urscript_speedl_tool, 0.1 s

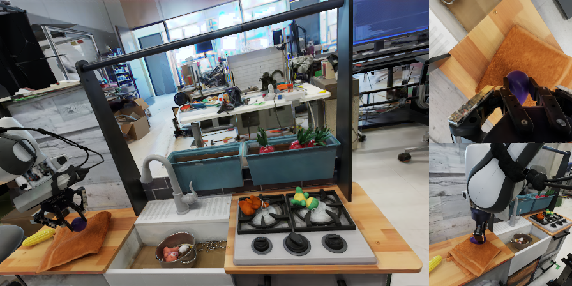R -508 365 499, 9 99 7, -72 12 -68, 36. Camera 443, -8 37 93, 98 21 0

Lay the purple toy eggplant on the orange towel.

speedl(in_tool([-0.002, 0.009, 0.033, 0.00, 0.00, 0.00]), a=5)
rq_move(255)
